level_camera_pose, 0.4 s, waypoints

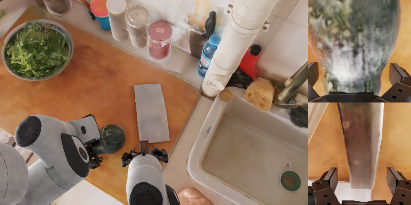R -31 897 163, -4 88 47, -100 0 -9, 60. L -189 890 177, 24 97 9, 37 -1 -93, 85. Camera 940, 0 94 35, 100 0 0
R492724291496588547400500491060 L453722294524597509537499407085

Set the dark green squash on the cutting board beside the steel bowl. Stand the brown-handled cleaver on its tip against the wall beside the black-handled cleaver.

R492724291495588546401500490060 L453722295524597509538500407085
